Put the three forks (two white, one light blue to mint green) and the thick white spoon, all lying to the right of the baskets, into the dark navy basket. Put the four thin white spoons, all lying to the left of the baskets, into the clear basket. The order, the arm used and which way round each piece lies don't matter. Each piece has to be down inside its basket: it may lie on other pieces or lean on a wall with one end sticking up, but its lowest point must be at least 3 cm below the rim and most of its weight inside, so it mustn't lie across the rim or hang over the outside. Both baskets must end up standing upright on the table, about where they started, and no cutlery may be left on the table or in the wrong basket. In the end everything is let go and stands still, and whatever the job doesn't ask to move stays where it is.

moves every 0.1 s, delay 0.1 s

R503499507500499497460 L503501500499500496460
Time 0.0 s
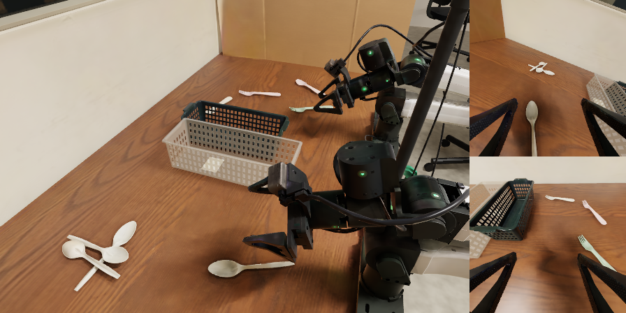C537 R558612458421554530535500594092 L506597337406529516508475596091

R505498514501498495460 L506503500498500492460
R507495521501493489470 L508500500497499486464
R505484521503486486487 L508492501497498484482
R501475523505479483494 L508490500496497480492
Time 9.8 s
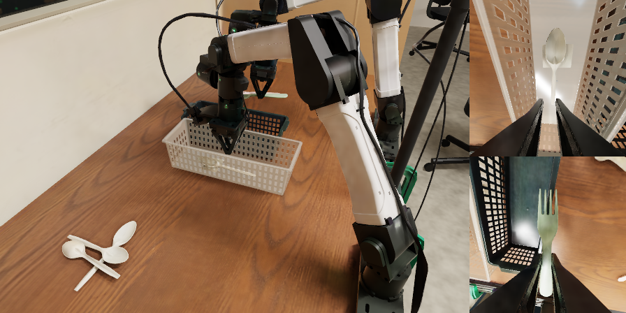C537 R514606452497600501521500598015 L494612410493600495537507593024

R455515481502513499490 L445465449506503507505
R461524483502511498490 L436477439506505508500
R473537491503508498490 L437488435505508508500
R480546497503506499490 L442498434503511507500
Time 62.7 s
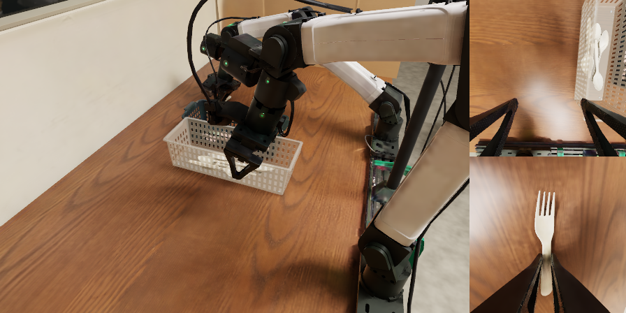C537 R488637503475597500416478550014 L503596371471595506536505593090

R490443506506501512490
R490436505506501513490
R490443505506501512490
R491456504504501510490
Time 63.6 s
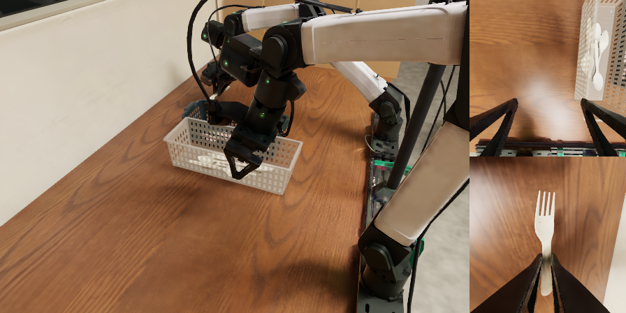C537 R486627504468595504418471549014 L503596371471595506536505593090

R495476503502501506490
R496485502501501504490
R497495501
hold
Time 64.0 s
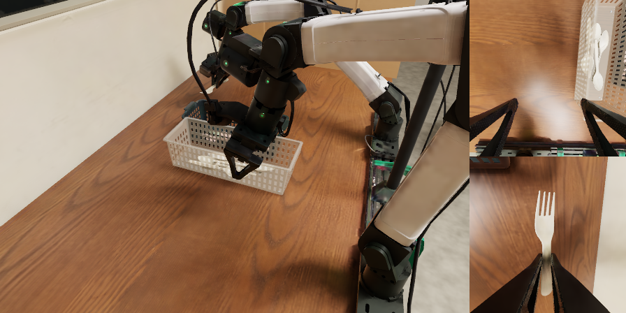C537 R485621505464593506420466549014 L503596371471595506536505593090

R499502500
R499502500
R499502500
R499502499
R499502499
R499502499
R500502499
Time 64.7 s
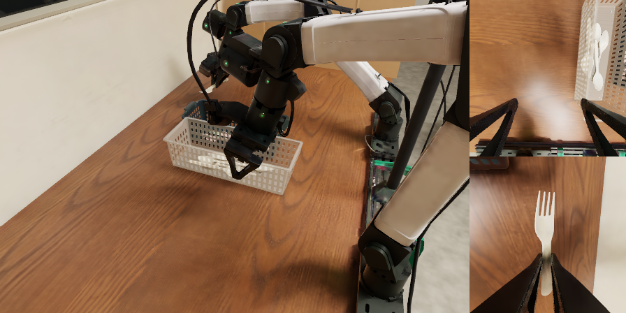C537 R485620505463593506420465549014 L503596371471595506536505593090

R500502499
R500502500
R501495490498504499490
R503487480496509498490
R506476465493520497490
R508465454490530496490
R508463447489539495490
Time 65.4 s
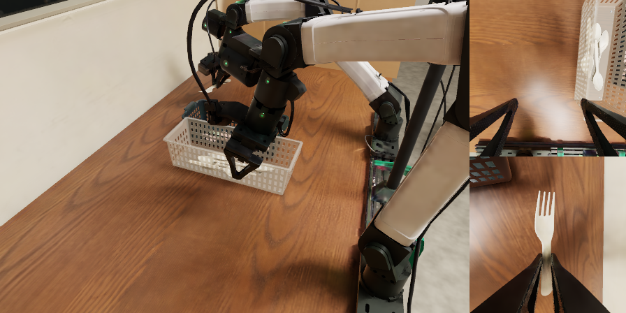C537 R486616497467594505428472563014 L503596371471595506536505593090

R509468449488545495490
R510479454488550494490
R511484456489553494490
R511488455490554494490
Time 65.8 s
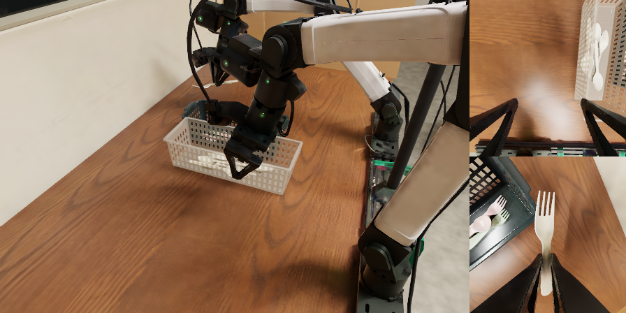C537 R487609480475597504455485588014 L503596371471595506536505593090

R512490452491554494490
R515497447493553494490
R517504444494552494490
R516524448496541495490
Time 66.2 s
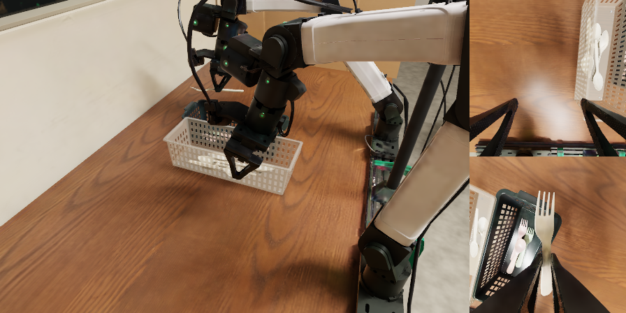C537 R488607459485599504507497600014 L503596371471595506536505593090

R513540455499531497490
R513552475501519496490
R513556491502512495490
R511544500503507497490
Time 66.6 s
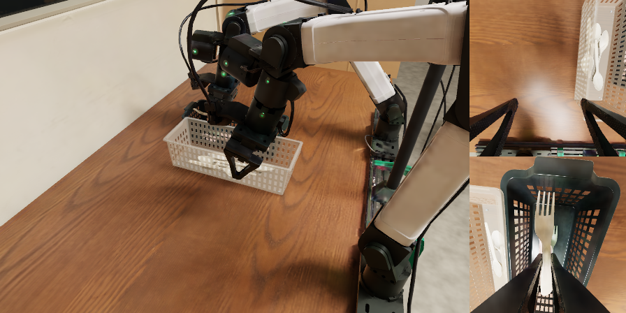C537 R488620446486599504529500596014 L503596371471595506536505593090

R510536504504504497490
R511524504504502496490
R509515504503501496490
R508511503503500496490
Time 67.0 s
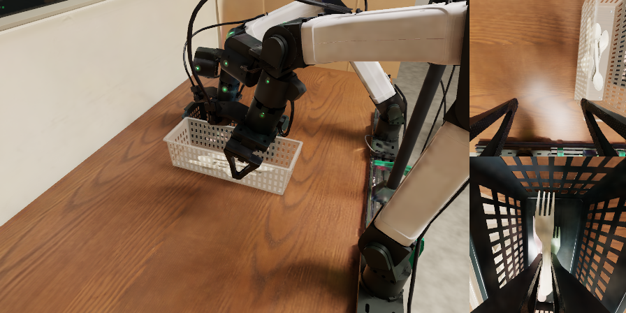C537 R489628446486599504533501594014 L503596371471595506536505593090

R508511503503500496490
R508511503503500496490
R508511503503500496490
R507510503503500496490
R505508502503500497490
R504507501
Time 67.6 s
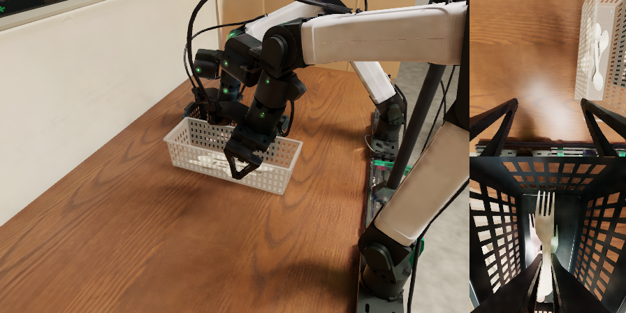C537 R490629447488599506533498594014 L503596371471595506536505593090

R504507500
R502505500
R501503499
hold
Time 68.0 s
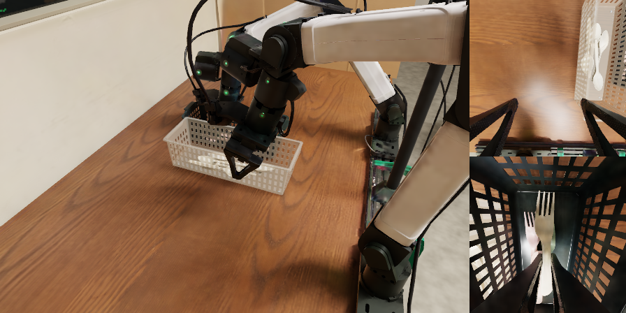C537 R491631448489599508534496594014 L503596371471595506536505593090

hold
hold
R500499499499500500514
R500499499499500500513
R500487499499499500510
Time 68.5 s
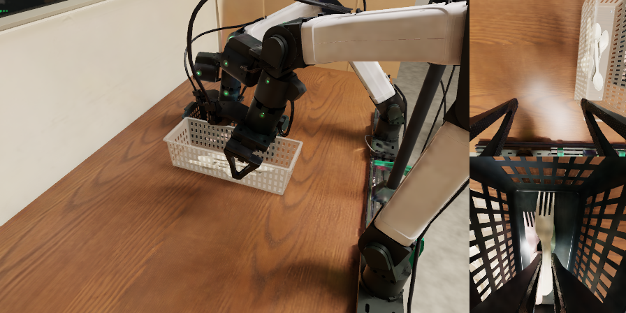C537 R491631448489599508534496594021 L503596371471595506536505593090

R500474499
R504452501500500503500
R505433502500500508500
R525426504502500514500
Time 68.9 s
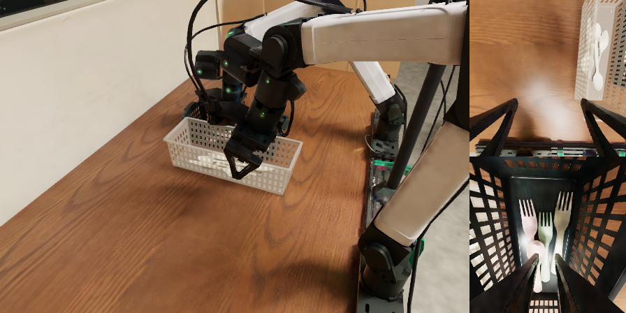C537 R496628448497600507533494594026 L503596371471595506536505593090

R539422505504500520500
R550434506504500518540
R550451508504500514540
R538470509503500509540
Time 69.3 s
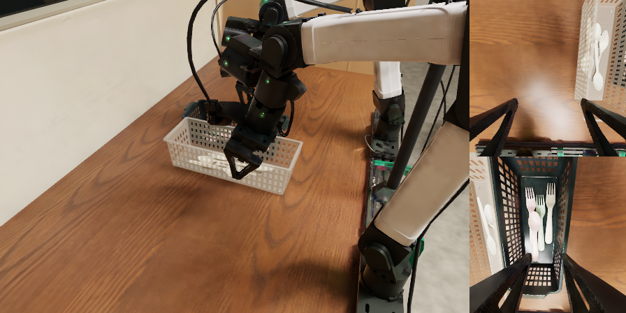C537 R512606448482598510534497594065 L503596371471595506536505593090

R530479508503500506526
R515484507502500505514
R506487505502499505500
R501489505502499504500
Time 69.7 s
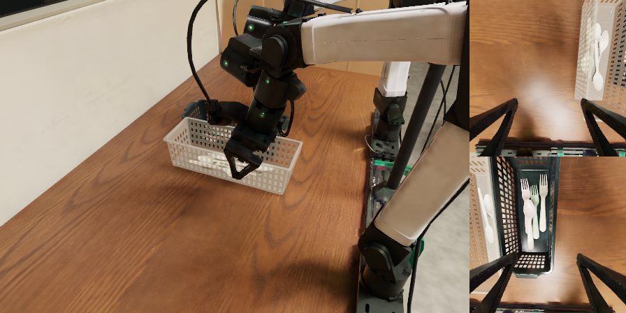C537 R519604449480597511535497594090 L503596371471595506536505593090

R501490504502499504500
R500489504501499504500
R500489504501499504500
R499489504501500504500
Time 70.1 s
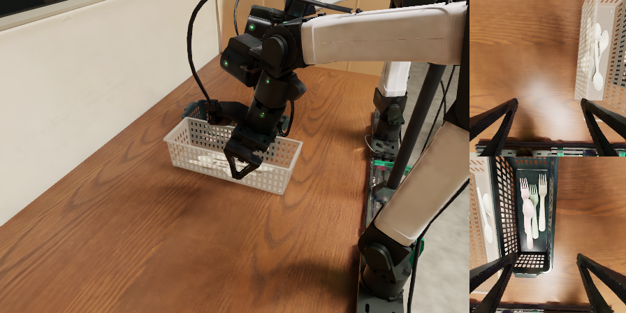C537 R520603450479597512535496594090 L503596371471595506536505593090

R499493502501500503500
R499497501
hold
hold
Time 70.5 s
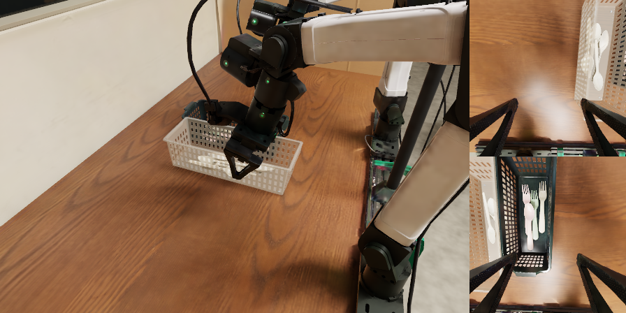C537 R519601450477596512535497594090 L503596371471595506536505593090

hold
hold
hold
hold
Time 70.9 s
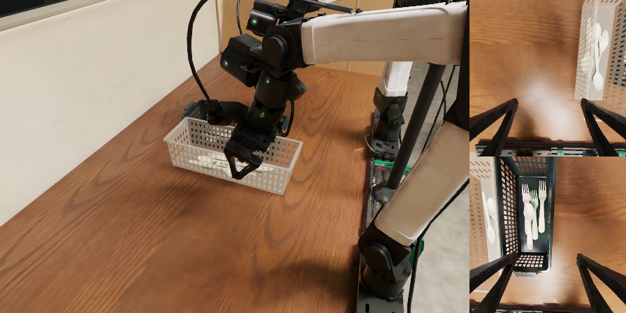C537 R519601450477596512535496594090 L503596371471595506536505593090

hold
hold
hold
hold
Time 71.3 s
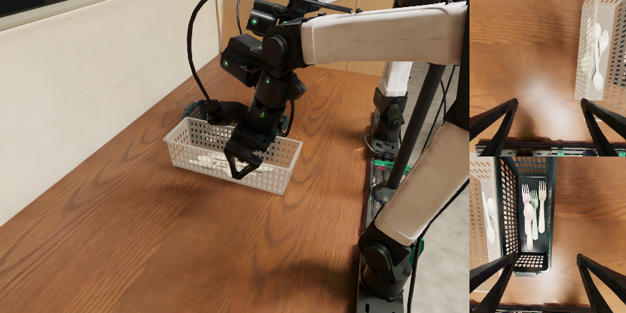C537 R519601450477596512535496594090 L503596371471595506536505593090

hold
hold
hold
hold
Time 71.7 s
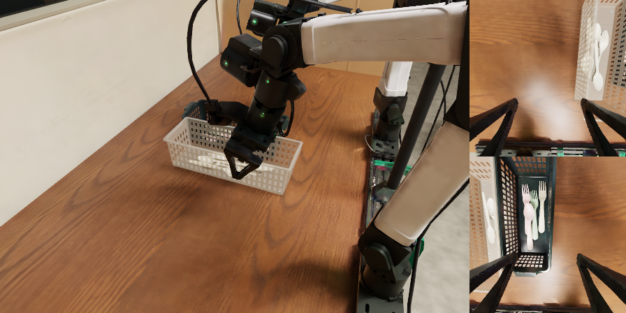C537 R519601450477596512535496594090 L503596371471595506536505593090

done
